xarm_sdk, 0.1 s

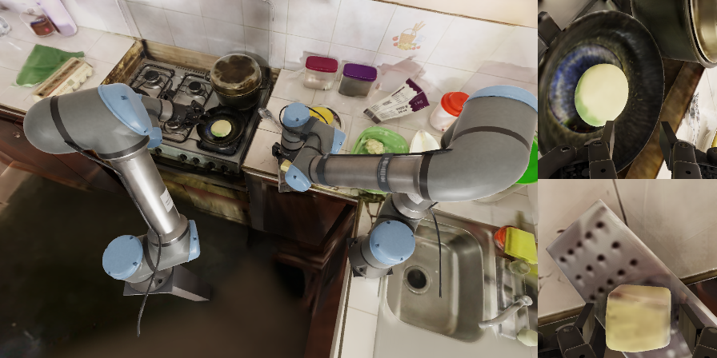R 343 -121 227, 0 1 -100, -60 -80 0, 71. L 610 217 215, 32 -67 -67, 29 -60 74, 41. Camera -186 -11 1160, 46 -3 -89, -6 -100 1
right.set_servo_cartesian([342.5, -120.9, 227.5, -179.7, 0.1, -36.6])
right.set_gripper_position(693)
left.set_servo_cartesian([610.4, 216.5, 215.1, 132.0, 0.3, 25.5])
left.set_gripper_position(400)

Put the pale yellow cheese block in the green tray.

right.set_servo_cartesian([342.5, -121.0, 227.3, -179.7, 0.1, -36.6])
right.set_gripper_position(692)
left.set_servo_cartesian([592.6, 255.1, 270.2, 131.9, 0.1, 25.5])
left.set_gripper_position(397)
